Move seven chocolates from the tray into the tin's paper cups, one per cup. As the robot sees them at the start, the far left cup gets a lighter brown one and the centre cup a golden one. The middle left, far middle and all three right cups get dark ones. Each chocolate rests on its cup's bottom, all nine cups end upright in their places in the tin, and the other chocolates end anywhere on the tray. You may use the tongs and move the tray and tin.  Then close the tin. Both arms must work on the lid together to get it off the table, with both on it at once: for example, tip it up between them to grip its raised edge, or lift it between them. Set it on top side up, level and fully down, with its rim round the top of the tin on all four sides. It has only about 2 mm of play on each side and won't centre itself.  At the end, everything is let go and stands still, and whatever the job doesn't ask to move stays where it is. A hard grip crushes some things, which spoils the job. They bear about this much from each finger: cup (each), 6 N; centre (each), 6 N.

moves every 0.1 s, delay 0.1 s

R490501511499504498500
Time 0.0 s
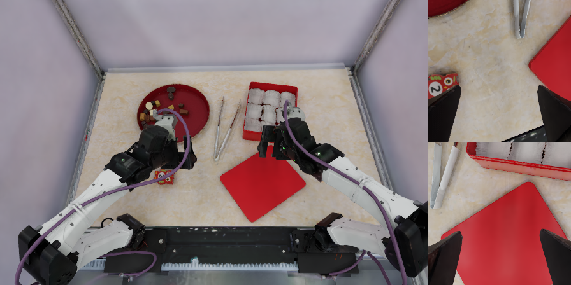C561 R540703363477568570597525507089 L466699352535569563594473478090

R480502522499508496500
R481500523499508496500
R475495528500510496500
R475492530501511495500
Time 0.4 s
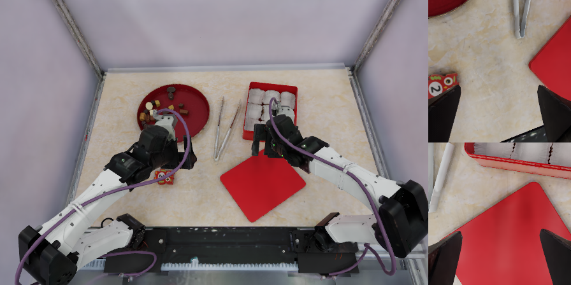C561 R536708366483573566598520504089 L466699352535569563594473478090

R470494534500512494500
R468498534499512493500
R471499532499513493500
R471497533499513493500
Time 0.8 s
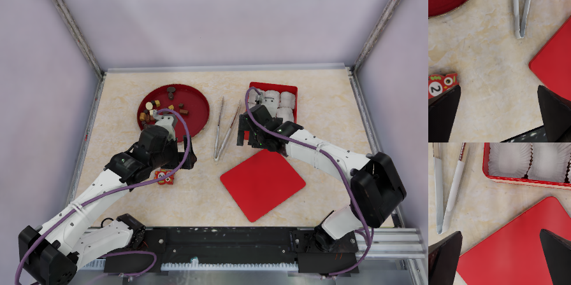C561 R525710375492576564599514496089 L466699352535569563594473478090

R481494524501510495500
R482496523500510494500
R482497522499510493500
R473497530499511492500
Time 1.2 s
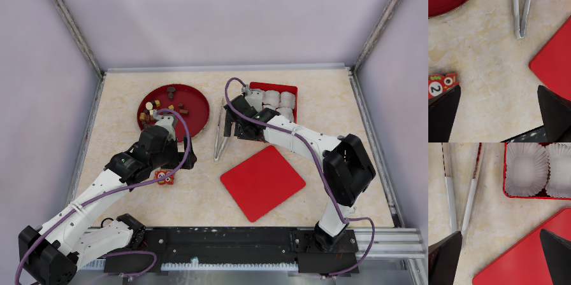C561 R517710383500578563599509489089 L466699352535569563594473478090

R479499521500509493500
R483505516499509492500
R485508515498509491500
R478508525499510492500
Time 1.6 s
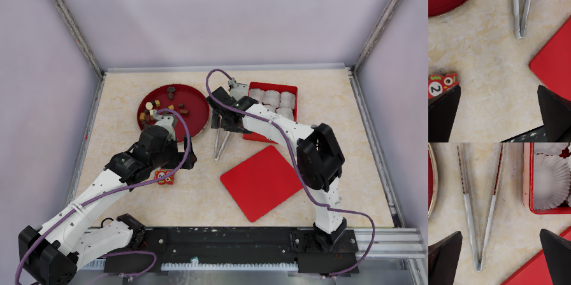C561 R507713391507580560598504483089 L466699352535569563594473478090

R485508517500508493500
R494519508500506493500
R500522503501505495500
R495521509504505497500
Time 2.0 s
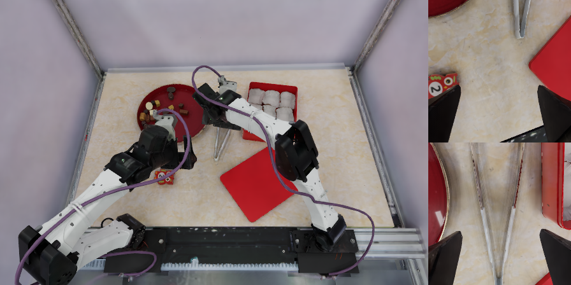C561 R501718397514581557597499478089 L466699352535569563594473478090

R492523511505505498500
R493521510505503499500
R494514508505502500500
R495507507505501501500
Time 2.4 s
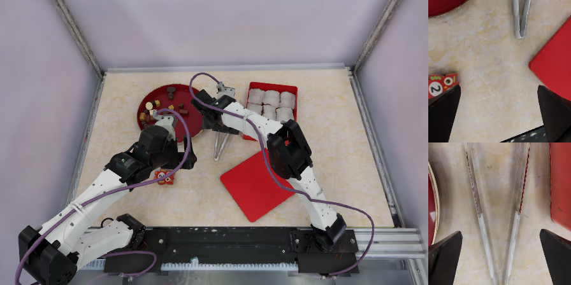C561 R500727397517581556597497476089 L466699352535569563594473478090

R497507505504501501500
R499508503503501500500
R500509502
R500508503
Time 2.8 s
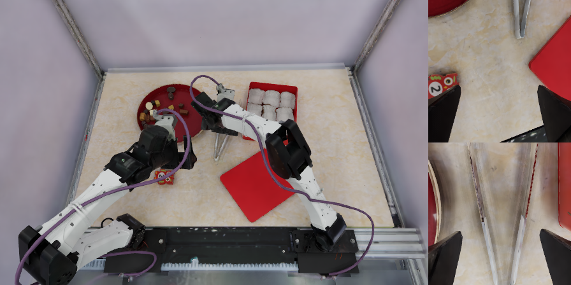C561 R500730398515581557597499476089 L466699352535569563594473478090

R499508503502500500500
R499506503
R500505502
R500504502
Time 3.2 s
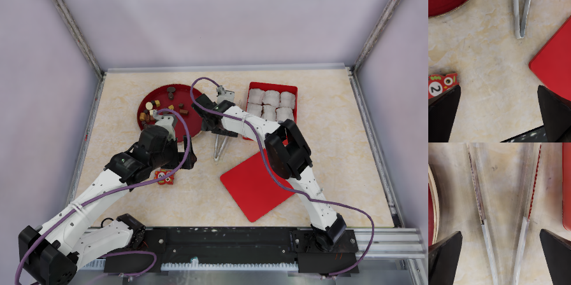C561 R499732398515580558597499476089 L466699352535569563594473478090

R500502502
R500500502
hold
hold
